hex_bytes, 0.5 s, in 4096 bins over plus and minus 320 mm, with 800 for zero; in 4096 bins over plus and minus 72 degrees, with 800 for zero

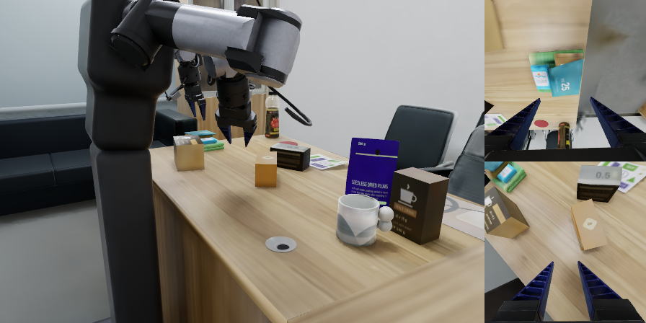R -12 275 1098, 7 86 51, 95 10 -31, 50. L -194 291 1626, 13 99 6, -48 1 88, 103. Camera 427, 0 29 96, 100 0 0

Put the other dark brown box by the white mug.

9475569488ED89568700F800800800800800800000
